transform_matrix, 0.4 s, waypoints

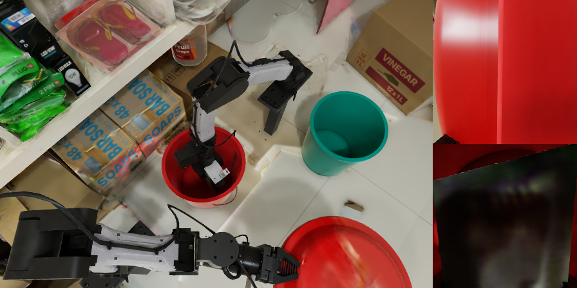R 42 -21 89, -24 8 -97, 19 98 4, 53. L -333 117 514, -86 -50 -11, 9 5 -99, 42. Camera -217 237 1163, 27 -31 -91, -75 -66 0
right matrix: -0.952 0.189 -0.240 0.042 0.174 0.981 0.083 -0.021 0.251 0.037 -0.967 0.089; gripper: 0.053
left matrix: -0.500 0.092 -0.861 -0.333 0.866 0.055 -0.497 0.117 0.001 -0.994 -0.107 0.514; gripper: 0.042

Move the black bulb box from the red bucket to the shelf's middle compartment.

right matrix: -0.733 0.663 -0.154 0.071 0.625 0.745 0.234 0.007 0.270 0.075 -0.960 0.252; gripper: 0.051
left matrix: -0.500 0.091 -0.861 -0.333 0.866 0.054 -0.497 0.117 0.001 -0.994 -0.106 0.514; gripper: 0.036
